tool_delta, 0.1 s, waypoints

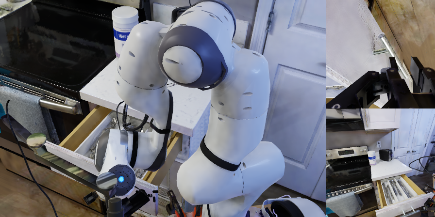R -193 926 646, -29 82 49, -77 10 -63, 24. Camera 840, 1 66 75, 100 -1 0

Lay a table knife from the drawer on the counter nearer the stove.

R478476475502502526500
